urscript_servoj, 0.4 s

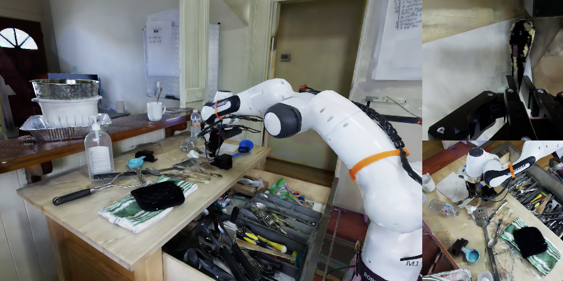R joints -11 55 -13 -58 15 124 -26, 793 -259 19, 22 -3 -98, -1 100 -3, 14. Camera 15 626 464, 64 -71 -30, -74 -67 2
servoj([-0.1995, 0.9542, -0.2231, -1.0078, 0.2642, 2.1625, -0.4500])
rq_move(214)

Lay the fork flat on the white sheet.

servoj([-0.2218, 0.9560, -0.2019, -1.0033, 0.2922, 2.1625, -0.4898])
rq_move(174)
